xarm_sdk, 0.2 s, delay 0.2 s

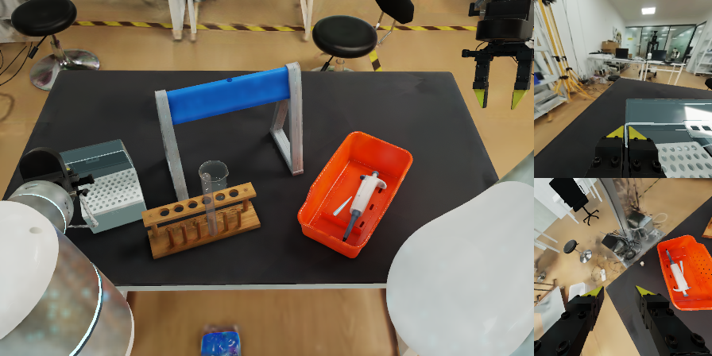R 655 -413 323, -61 1 -79, 53 74 -41, 46. L 667 415 122, 83 19 -53, 25 -97 5, 2. Camera 58 23 856, 63 -3 -78, -3 -100 2
right.set_servo_cartesian([655.2, -412.7, 322.9, -152.9, -27.2, 131.1])
right.set_gripper_position(435)
left.set_servo_cartesian([666.9, 415.3, 121.9, 175.1, -57.9, 18.5])
left.set_gripper_position(23)

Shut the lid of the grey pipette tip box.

right.set_servo_cartesian([655.3, -412.7, 322.8, -152.9, -27.2, 131.0])
right.set_gripper_position(437)
left.set_servo_cartesian([646.9, 410.4, 134.7, 175.2, -57.9, 18.6])
left.set_gripper_position(416)
